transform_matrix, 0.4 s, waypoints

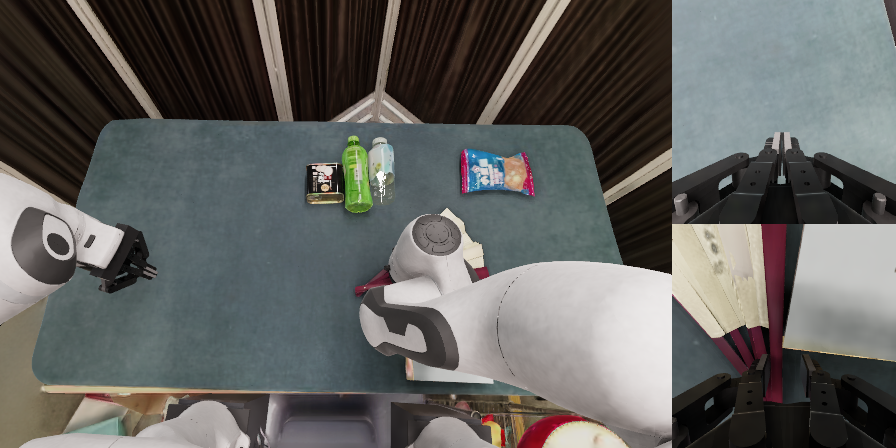R 333 -140 47, -1 0 -100, -98 -18 1, 28. L 309 384 136, -5 -26 -97, -98 21 -1, 1. Camera 148 -7 852, 37 2 -93, 6 -100 1
right matrix: 0.178 -0.984 -0.005 0.333 -0.984 -0.178 0.002 -0.140 -0.002 0.005 -1.000 0.047; gripper: 0.028
left matrix: -0.205 -0.978 -0.050 0.309 -0.943 0.211 -0.256 0.384 0.261 -0.005 -0.965 0.136; gripper: 0.001

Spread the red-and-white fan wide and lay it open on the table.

right matrix: 0.179 -0.984 0.002 0.336 -0.984 -0.179 0.001 -0.140 -0.001 -0.002 -1.000 0.041
left matrix: -0.205 -0.977 -0.051 0.309 -0.944 0.211 -0.255 0.384 0.260 -0.004 -0.966 0.136; gripper: 0.000
